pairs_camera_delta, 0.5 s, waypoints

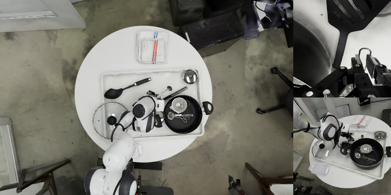R 74 -6 1462, 33 -21 92, -64 -77 5, 15. Camera 1526, 0 -4 -100

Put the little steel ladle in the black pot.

position x=+17 y=+13 z=-75 rotation rx=-1.8 ry=-2.3 rz=-0.4 grip=-15
